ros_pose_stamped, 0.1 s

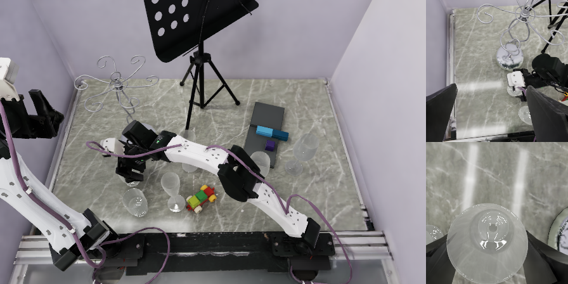R 242 279 80, -11 76 -64, 99 13 -2, 68. L 206 379 457, 90 -9 -43, -9 -100 2, 89. Camera -180 5 966, 52 -3 -85, -2 -100 2
right_pose: {position: {x: 0.2417, y: 0.2790, z: 0.0805}, orientation: {x: -0.599, y: -0.678, z: -0.276, w: 0.325}}
right_gripper: {position: 0.0676}
left_pose: {position: {x: 0.2058, y: 0.3791, z: 0.4566}, orientation: {x: 0.846, y: -0.034, z: 0.531, w: 0.033}}
left_gripper: {position: 0.0890}

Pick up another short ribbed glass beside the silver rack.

right_pose: {position: {x: 0.2423, y: 0.2780, z: 0.0795}, orientation: {x: -0.598, y: -0.678, z: -0.277, w: 0.325}}
right_gripper: {position: 0.0486}
left_pose: {position: {x: 0.2058, y: 0.3789, z: 0.4568}, orientation: {x: 0.846, y: -0.034, z: 0.531, w: 0.034}}
left_gripper: {position: 0.0900}
